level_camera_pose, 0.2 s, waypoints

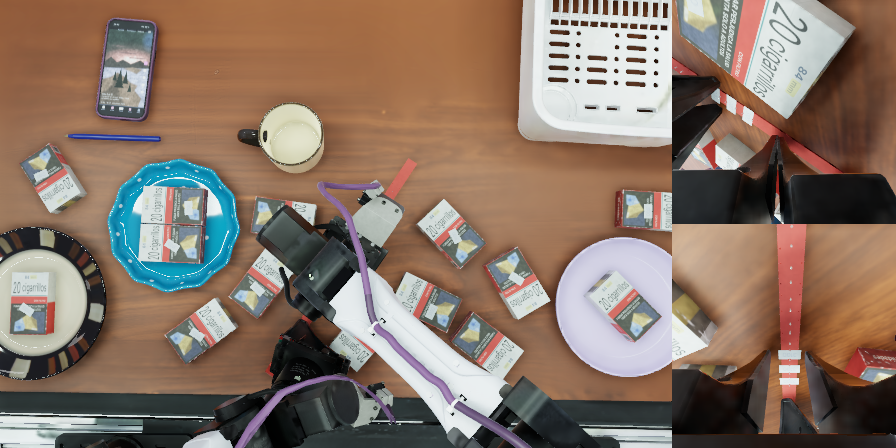R -23 829 -15, 9 98 15, 83 1 -56, 34. L -67 828 -93, 29 85 44, -24 51 -83, 0. Camera 844, -2 100 8, 100 2 0
R494707246509598515583501444034 L483707227529585544476551417000

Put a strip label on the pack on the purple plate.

R494707246509599514583500444035 L483708226528586542476549416000
